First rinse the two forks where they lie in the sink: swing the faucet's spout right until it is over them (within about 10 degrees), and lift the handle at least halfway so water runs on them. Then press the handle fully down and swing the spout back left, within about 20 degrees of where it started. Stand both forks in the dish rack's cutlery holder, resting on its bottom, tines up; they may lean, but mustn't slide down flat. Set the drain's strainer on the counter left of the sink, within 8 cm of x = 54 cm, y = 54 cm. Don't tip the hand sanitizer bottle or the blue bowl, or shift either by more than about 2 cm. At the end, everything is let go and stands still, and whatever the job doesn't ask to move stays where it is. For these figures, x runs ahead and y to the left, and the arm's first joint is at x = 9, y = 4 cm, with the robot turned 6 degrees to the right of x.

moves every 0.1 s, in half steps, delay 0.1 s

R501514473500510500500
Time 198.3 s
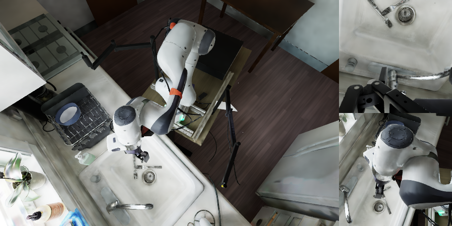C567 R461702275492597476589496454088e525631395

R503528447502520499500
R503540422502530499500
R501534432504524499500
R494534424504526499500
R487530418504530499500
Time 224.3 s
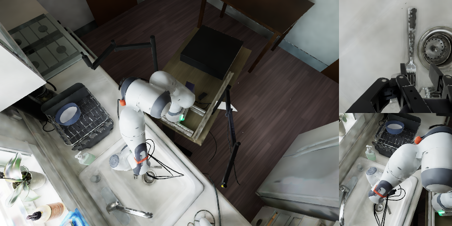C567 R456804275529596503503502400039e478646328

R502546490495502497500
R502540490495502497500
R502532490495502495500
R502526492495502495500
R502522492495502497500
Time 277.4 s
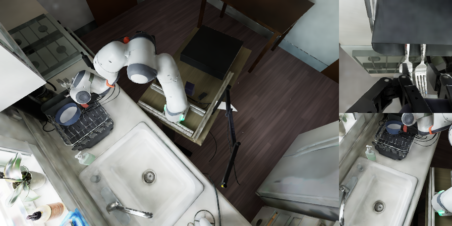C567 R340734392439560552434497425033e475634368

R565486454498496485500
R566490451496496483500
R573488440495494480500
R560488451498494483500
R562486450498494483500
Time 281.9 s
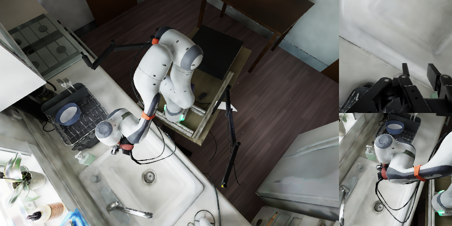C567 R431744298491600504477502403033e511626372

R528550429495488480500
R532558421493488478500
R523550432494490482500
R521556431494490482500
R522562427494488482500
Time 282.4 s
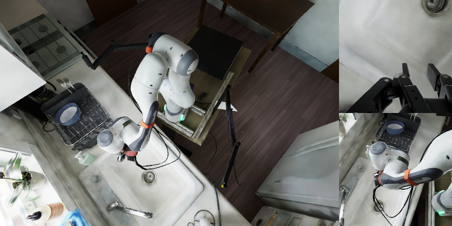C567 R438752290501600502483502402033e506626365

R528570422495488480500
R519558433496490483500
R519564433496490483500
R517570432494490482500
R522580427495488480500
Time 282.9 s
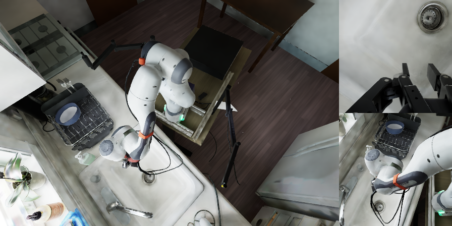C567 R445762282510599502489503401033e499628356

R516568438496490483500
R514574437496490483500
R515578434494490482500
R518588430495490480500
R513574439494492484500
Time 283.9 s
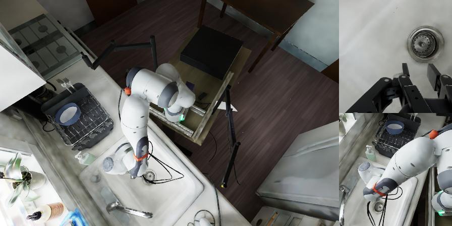C567 R454787269527596504501503400033e485639334

R513586439494494482495
R516594436493492480500
R512578445494494484500
R509586449494496484500
R506592450493498486500
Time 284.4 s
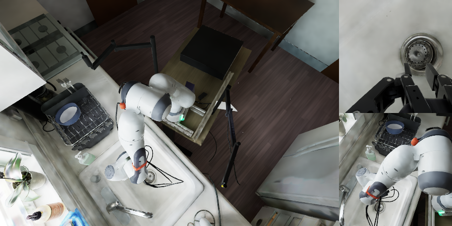C567 R458800264534594506507504400028e478649325

R508596452491498485500
R505584456493498488500
R503580462492500490500
R499572465492502492500
R500564469492502492500
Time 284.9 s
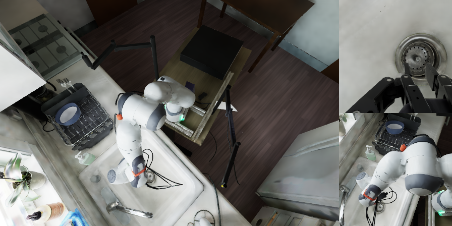C567 R459813261537593507509504401028e473659318

R499556471492504492500
R499548473491504494500
R499542473491504494500
R501538473493502494500
R501536473493502494500
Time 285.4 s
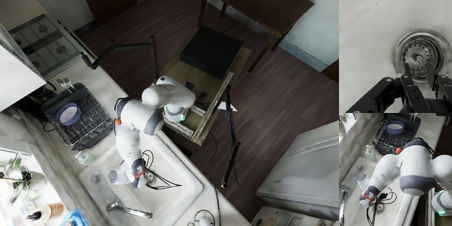C567 R459820260538592507509503400028e470664315

R501534473493502494500
R500536475493502494500
R502530476493504494500
R501526478493504494500
R501520478493504494500
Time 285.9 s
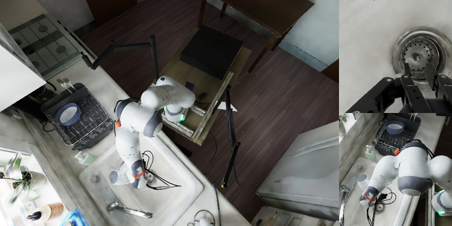C567 R459824260538592507509504401028e469667313

R502516476493502494500
R500514475493502494500
R501514478493502494500
R501514482493502494500
R500512490495502497500
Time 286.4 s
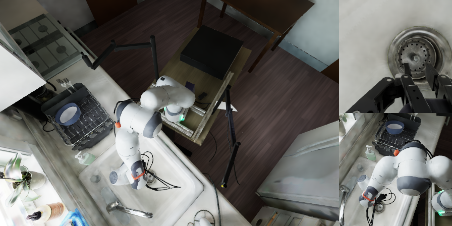C567 R459825258539592505509502400028e469668313

R500508494
hold
hold
R502496500
R502496500
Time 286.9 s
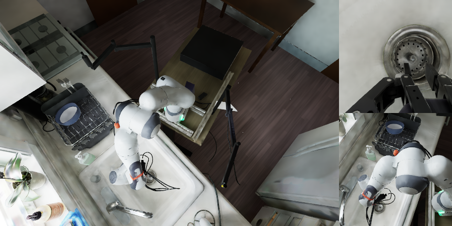C567 R459826257541591503508500400028e467670313

R501496502
R501496504
R501496504
R501496504
R501496504
R501496504
R501496504
R501496504
R501496504
R501496504
R500496502
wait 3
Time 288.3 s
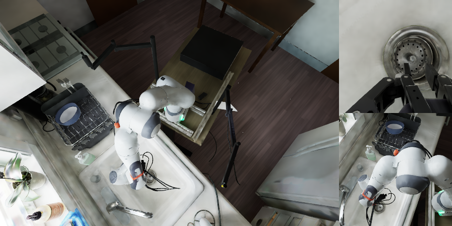C567 R459826257541591503508499400028e467670313

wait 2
R505526503
R514548503
R518562502
R520570501
R517562496
R512552493
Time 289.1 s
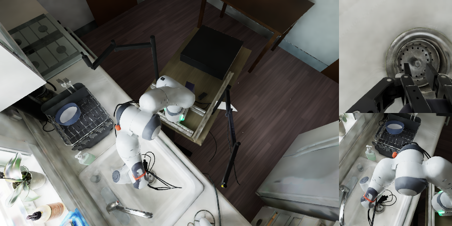C567 R462831259540592504508501400028e468672311

R507540487
R504534484
R502530482
R502528482
R502528482
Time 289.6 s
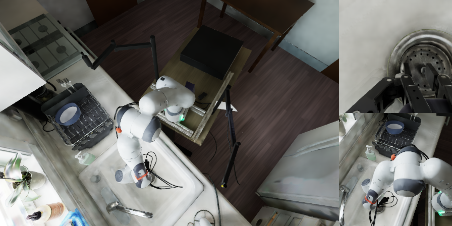C567 R463835260539592504508501400028e467675310

R502526482
R502524482
R502522482
R502522482
R502522484
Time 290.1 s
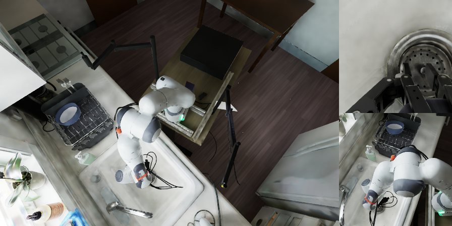C567 R464836259539592504508501400028e467676309

R502520490
R501512494
R499502498499500498472
R498496500500502500472
R498496501500502500474
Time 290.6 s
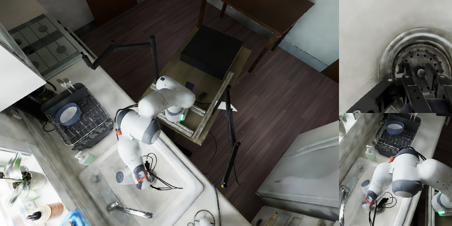C567 R464839257540592503509500400021e466679308

R499498506500500498484
R499498506502500499489
R499498506502500500489
R500498506502500500489
R501498504
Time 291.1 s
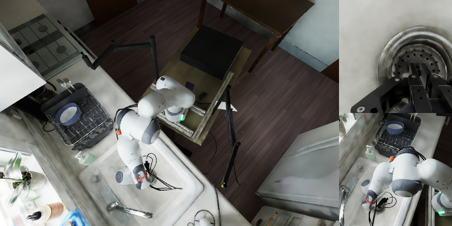C567 R464839257540592503508499400011e466678309

R501498504
R501498504
R501498504
R501474504
R501452504
R501414504
R503378505
R502348507
R503334511
R504370516
R505412520
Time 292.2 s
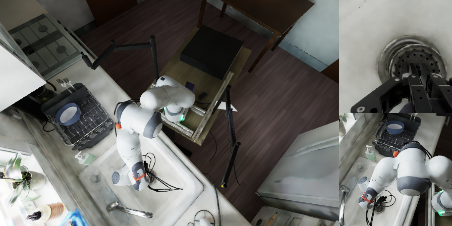C567 R463822255541591502509498400011e469668313

R507452522
R507476520
R506486516
R504484509
R501484502
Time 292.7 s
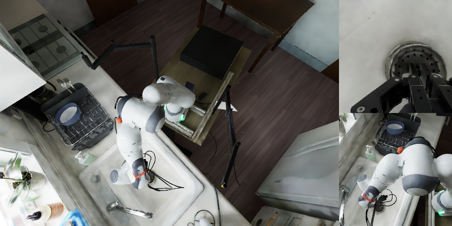C567 R464816258541591503508499400011e472661316

R500486500
R499490498
hold
hold
R500506500
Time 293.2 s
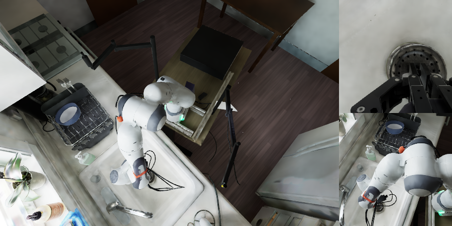C567 R464813258540592503508500400011e473659317

R500506500
R500506500
R499504498
R499504498
R499504498
R499504498
R499504498
R499504498
R499504498
R499504498
R499504498
R499504498
R499502496
R497502495
R497502495
R497502495
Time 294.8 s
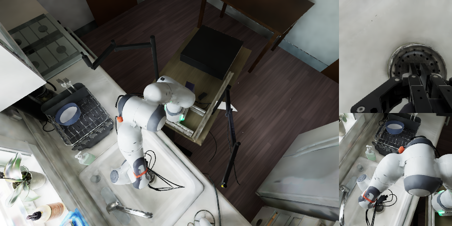C567 R464814258540592504508501400011e473659317

hold
hold
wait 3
R508452500499500498490
R516406500
R527360501499500496490
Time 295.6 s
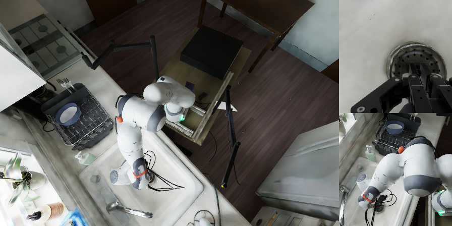C567 R464813257540592503508500400011e474659317

R536328505501500494490
R535360515
R542360521
R549360525503502495490
R567354519506502493490
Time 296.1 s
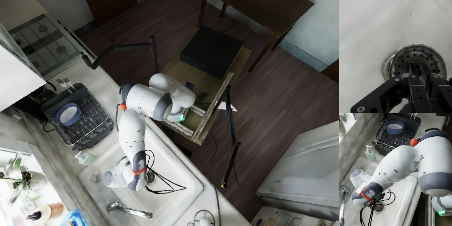C567 R466790254542591502509498400011e481647326

R580348510504504493490
R606362498504504493490
R626378490504504493490
R631414486502506492490
R625444486502506490490
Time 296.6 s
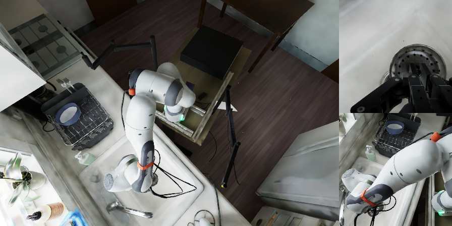C567 R480767251545589504510499401011e490637335

R616464488502506490490
R583478496504506491490
R580486493504508493490
R583488488502508492490
R596490481502508490490
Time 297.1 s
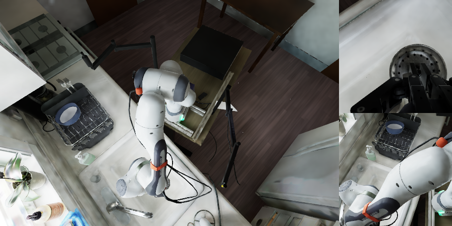C567 R497762246548587504510499400011e496635336

R580494485502508492490
R582498479501508494490
R585502474501508494490
R595504468500508494490
R577504472500508494490
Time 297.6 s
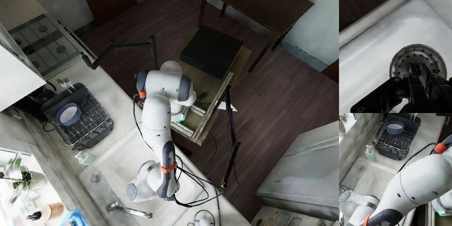C567 R511761243552586505509500400011e498635335

R578504470500508494490
R581502467502508492490
R591502459502508492490
R575502463501508494490
R580504462500508494490
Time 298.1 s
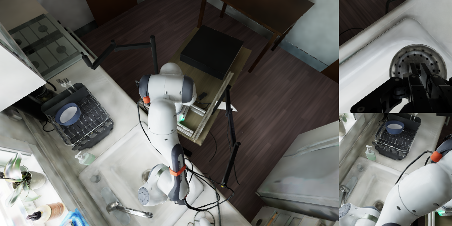C567 R525762238554584505509500400011e500637332

R584504461500508492490
R593504457500508492490
R575502465502508492490
R577508464501508494490
R580514460501508494490
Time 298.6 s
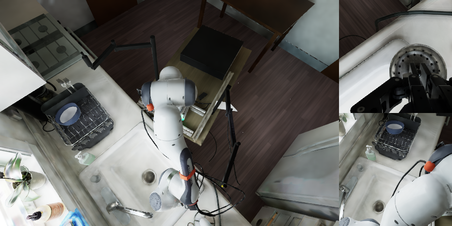C567 R539763233556583504508499400011e502639327

R580516460501508494490
R587526458501508494490
R587532456501508494490
R574528461501508494490
R567532463501506494490
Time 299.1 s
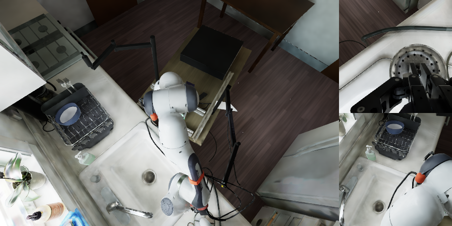C567 R552767227557582504508499400011e504643321

R558532467501506494490
R551530469501508496490
R539522475503508497490
R532522481503506497490
R522520485501506496490
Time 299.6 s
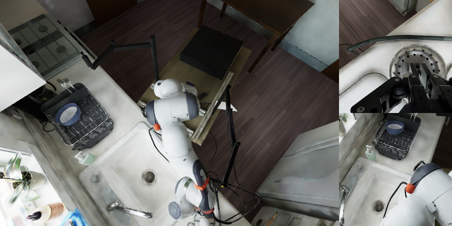C567 R560773223558582504507499400011e505648315

R516522487500506498490
R515518491
R515516491
R514514493
R514516493
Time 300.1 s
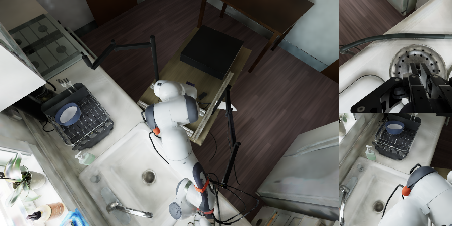C567 R560777222558581504506500400011e505651312

R514516495
R514512495
R514506495
R512500493
R512498495
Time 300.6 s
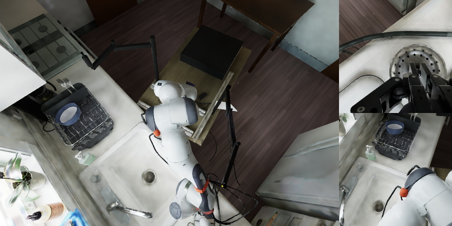C567 R561779222558582504506500400011e505652311

R512498495
R509498498
R506500500
R502500500
hold
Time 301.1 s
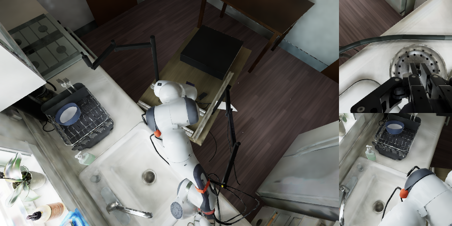C567 R562779221558581503505500400011e506653310

hold
hold
R498498500500500500514
R498498501500500500510
R492480500500500500517
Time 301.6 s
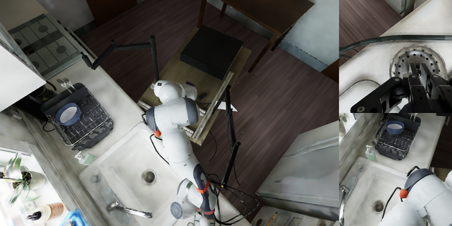C567 R562779221558581502504500400015e505652311

R484462500500500500510
R468436502500498500509
R452412509
R423402528502494507511
R398400546503492511509
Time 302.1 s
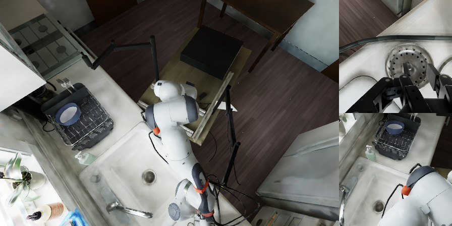C567 R559773219559581500504498400032e505650313

R388416559504490516518
R390434569506488518511
R400448570506488518508
R424464563505490514500
R436472558505492514510
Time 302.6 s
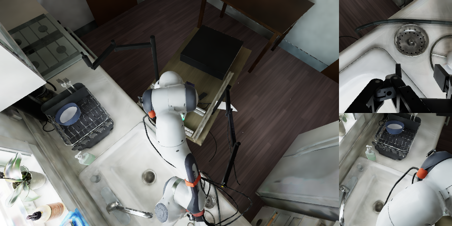C567 R542759222554584502507497400051e503642323

R443476556505492512511
R448476553505492512510
R450478549506492510500
R455478547506492510500
R460482544504492509500
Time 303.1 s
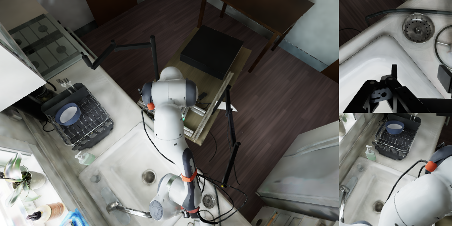C567 R535755226551586503510497401061e503639327

R463484542504494507500
R465484541506494508500
R465484541506494508500
R465484541506494508500
R470488538504494507500
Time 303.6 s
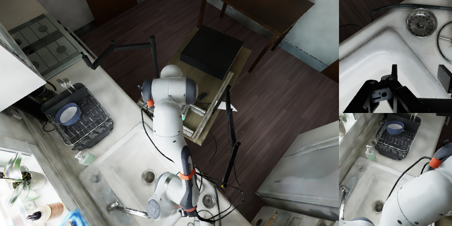C567 R531753227549587503511497401061e503637329

R476490537505496505500
R481492536505496505500
R483492535507496506500
R483492533507496506500
R483492533505496505500
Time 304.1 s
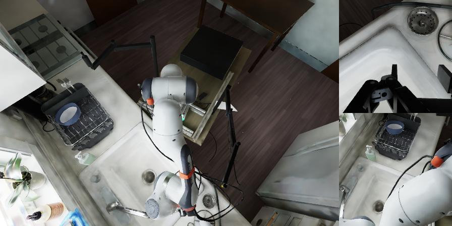C567 R529753228548587504512497401061e503637331

R485492527505498505500
R489494520
R495496511
hold
hold
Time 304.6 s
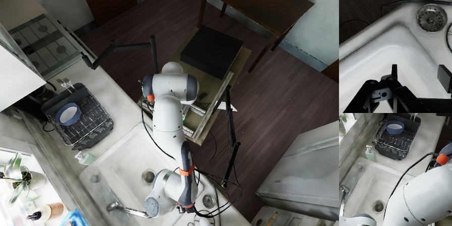C567 R527752232546588506514499401061e503635333

R501504496
R501504494
R501504494
R501502494
R501502494
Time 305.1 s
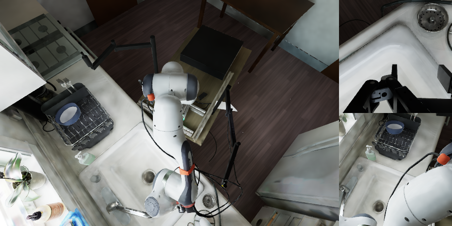C567 R527752233546589506513500401061e504635333

R501502494
R501502494
R501502494
R501502494
R501502494
R501502494
R501502494
R501500494
R501500496
hold
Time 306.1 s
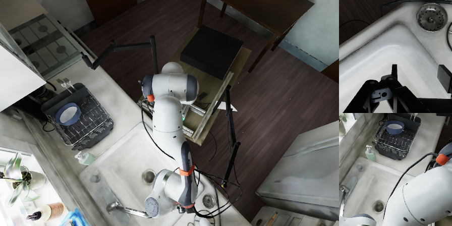C567 R527752232546589506513500401061e503636333

hold
hold
hold
hold
hold
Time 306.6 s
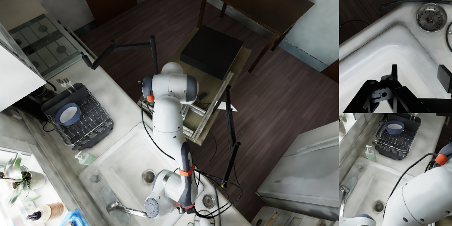C567 R527752232546589506513500401061e503636332

hold
hold
hold
hold
hold
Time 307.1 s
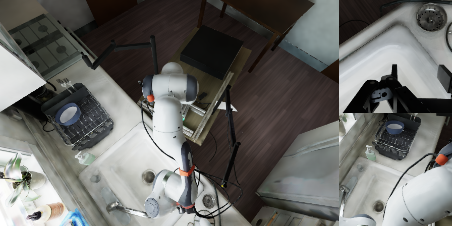C567 R527752232546589506513500401061e503636332

hold
hold
hold
hold
hold
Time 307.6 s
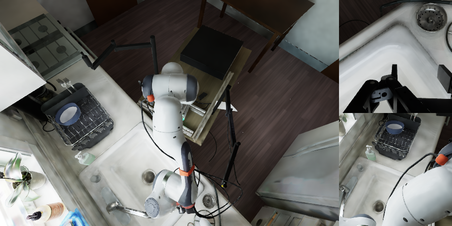C567 R527752232546589506513500401061e503636332

done
